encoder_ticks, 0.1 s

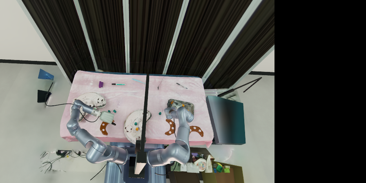R joints 70 -89 0 -66 39 50 -49, 486 -323 25, 11 37 -92, 85 -52 -11, 29, tips -20 94 119, -36 122 139, -40 79 98, -51 82 79, -68 78 74. L joints -35 -85 -58 -37 37 -97 139, 289 246 121, -1 0 -100, -31 -95 0, 98, tips -8 64 138, 3 154 140, 15 78 86, 28 81 72, 46 79 68. Camera -146 24 1382, 51 0 -86, 4 -100 3
2847,1041,2051,1293,2488,2620,1492,29,-20,94,119,-36,122,139,-40,79,98,-51,82,79,-68,78,74,1655,1076,1384,1633,2469,945,3629,98,-8,64,138,3,154,140,15,78,86,28,81,72,46,79,68

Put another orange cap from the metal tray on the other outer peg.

2845,1036,2051,1298,2487,2619,1492,11,-19,96,116,-36,118,138,-40,79,98,-51,82,79,-68,78,74,1655,1076,1384,1633,2469,945,3629,103,-8,64,138,4,153,140,15,78,86,28,81,72,46,79,68
